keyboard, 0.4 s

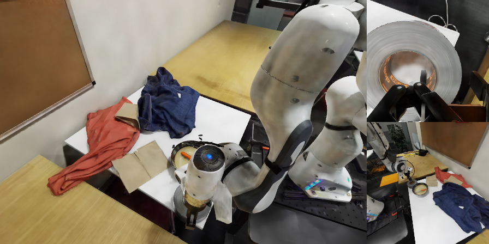R 82 670 235, 0 100 0, -20 0 -98, 62. Camera 719, 6 69 73, 100 -8 0

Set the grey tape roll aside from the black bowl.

> f12
